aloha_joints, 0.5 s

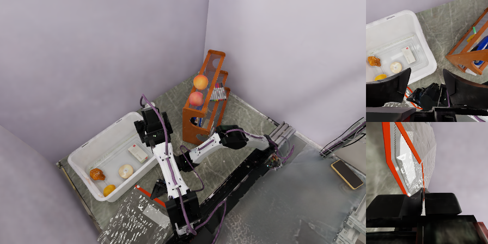R joints 62 143 98 21 -49 -108, 210 312 71, -38 88 -28, -10 26 96, 2. L joints -22 90 91 -43 2 -3, 385 140 265, 67 -32 -67, -37 -93 8, 90. Camera -76 389 1049, 43 -39 -81, -68 -74 0
[-0.391, 1.570, 1.584, -0.757, 0.043, -0.060, 0.99, 1.083, 2.503, 1.706, 0.362, -0.850, -1.892, 0.02]

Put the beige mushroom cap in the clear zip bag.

[-0.097, 1.662, 1.352, -0.583, -0.021, -0.051, 1.00, 1.083, 2.503, 1.706, 0.362, -0.850, -1.892, 0.00]
